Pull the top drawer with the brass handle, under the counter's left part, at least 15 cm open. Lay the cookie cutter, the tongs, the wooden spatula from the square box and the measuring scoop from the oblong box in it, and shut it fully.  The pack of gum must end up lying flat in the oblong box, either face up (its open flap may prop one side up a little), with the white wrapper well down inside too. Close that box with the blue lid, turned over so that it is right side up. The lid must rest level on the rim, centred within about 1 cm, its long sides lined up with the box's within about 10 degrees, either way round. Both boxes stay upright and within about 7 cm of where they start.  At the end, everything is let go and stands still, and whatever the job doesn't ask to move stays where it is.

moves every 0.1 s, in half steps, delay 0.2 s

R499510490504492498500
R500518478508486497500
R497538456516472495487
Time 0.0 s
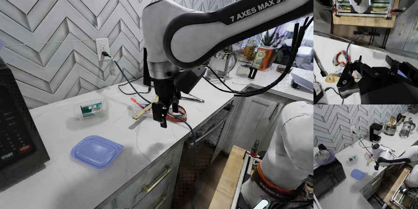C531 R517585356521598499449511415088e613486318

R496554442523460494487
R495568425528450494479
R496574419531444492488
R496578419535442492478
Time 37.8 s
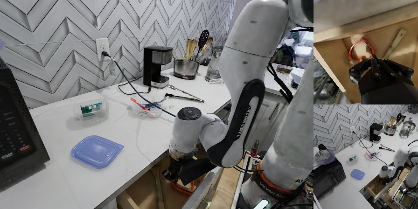C531 R527654344500600499414499449004e580491341

R500500500502500498518
R500500500500498498518
R500500502500498498514
R500500502500498500505
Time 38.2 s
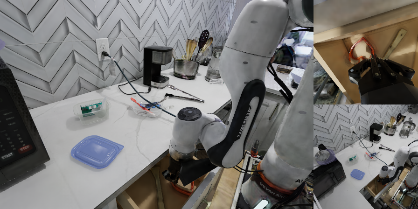C531 R527654343500600500414500449012e580491341

hold
hold
hold
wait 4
R498478502
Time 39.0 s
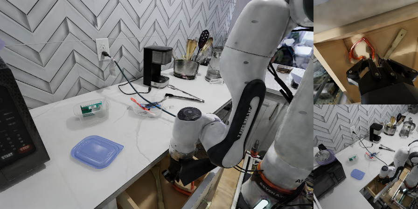C531 R527654344500600500414500449022e580491340

R496454502
R498416504e597470348
R505380508e643470312
R509344509e689480293
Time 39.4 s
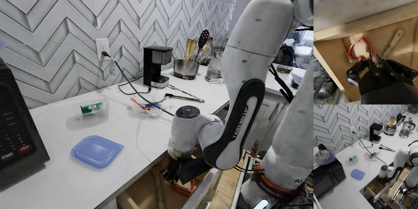C531 R525653343500600498414499449022e583490337

R506314504506498502500e719498291
R496290502506498506500e732522308
R493284508505498508500
R506298528503494508500
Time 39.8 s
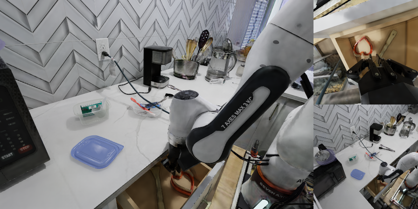C531 R526637345504600498414502449022e598488317

R517318547499492508500
R530360584498484506500
R542398615498476504500
R550438642496472500505
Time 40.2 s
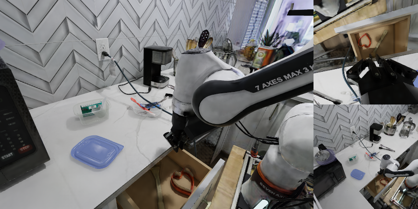C531 R526607349501600501416501446022e623493298

R553466654496470500505
R553480658494468498505
R551486658494466498500
R547488660494466498500
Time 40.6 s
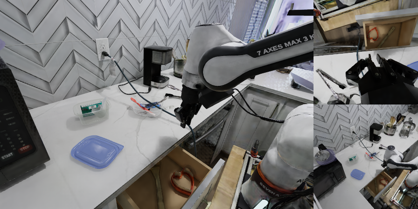C531 R534596369499600503424501435027e626494297

R543490663494466498500
R540492667494466498500
R540494673496466498500
R542496677496466498506
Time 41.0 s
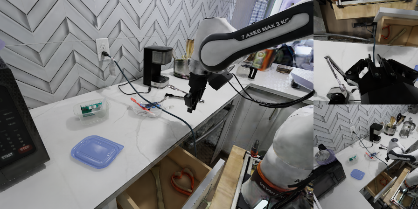C531 R544592391500600502437501422028e621491304

R542496679496466500506
R544498681496466500507
R545500684498466498500
R546502680498468496500
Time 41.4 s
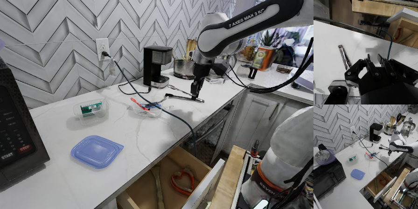C531 R552589413499600501452500412035e614487316

R544502673498468496500
R536506647496474496500
R530508620496480496500
R516510581494488496500
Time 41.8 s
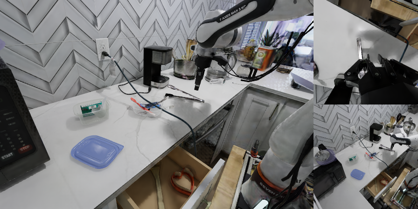C531 R559587436498600502467501406038e608486329

R505512550496494498500
R500512530
R499512518
R501512514
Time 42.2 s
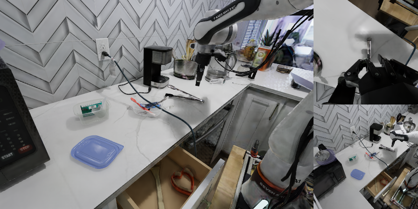C531 R562586447500600502474502404038e603486338

R501512514
R501512512
R499510510
R498506506
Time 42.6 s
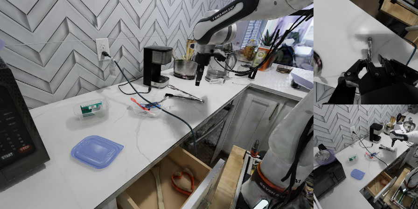C531 R562587448500600501474501403038e603486339

R498502502
hold
hold
R498498498
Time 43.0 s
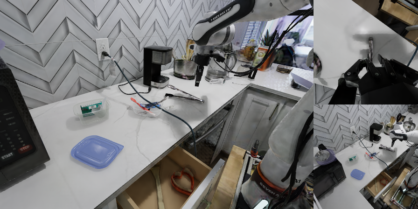C531 R562588449500600500474500404038e602487341

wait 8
R502520498
R502542498
R502578498
R502610504
R501618510
R501612512
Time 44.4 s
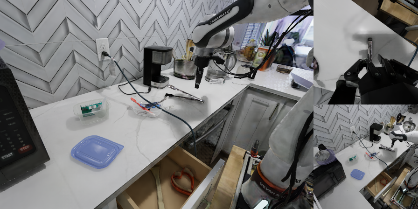C531 R562592448500600499474499404038e601487342

R499594512
R499578512
R497552512
R497532510
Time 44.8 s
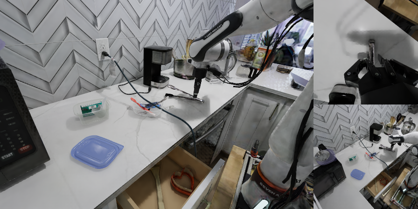C531 R563607448501600498474498404038e598488347

R497518510
R497512510
R497510508504500502462
R497510508504500502462
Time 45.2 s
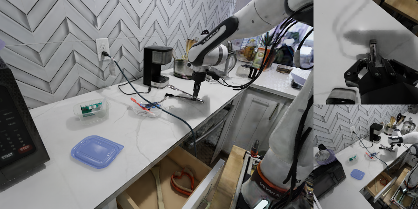C531 R563611448501600498473498404038e596489350

R500510506504500500466
R500510504502500500475
R500508502502500500481
R502508500500500500481
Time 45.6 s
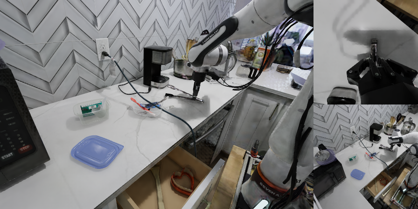C531 R562611449500600500473500404019e596489350

R502508498500500500481
R502508496
R502508496
R502508496
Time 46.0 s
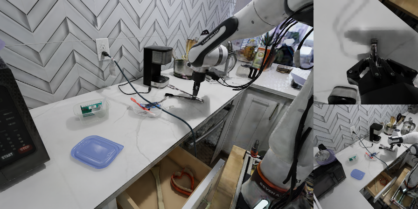C531 R562611450500600500474500404019e597489349

R502508496
R502508496
R502508496
R502508496
R502508496
R502508496
R502508496
R502508496
R502508496
R502508496
R502508496
R502508496
R502508496
R502508496
R507486488
R511464481
R515424463
R520386447498504498490
R502370420498520498490
R485372397498536498490
R458402377500552498490
R443432368500562496490
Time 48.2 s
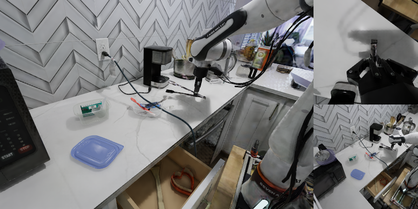C531 R562602445499600500470499405019e600487342

R435456365500568494490
R433466367498572494490
R433468371498574494490
R433466375498576494490
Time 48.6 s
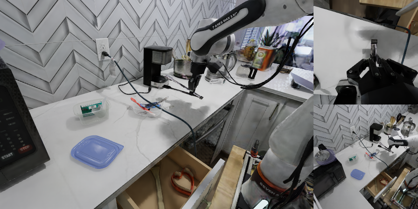C531 R550594428498600500445499417019e606486329

R431464375498576496490
R429464375500576496490
R431464375500576498490
R431466375500576496490
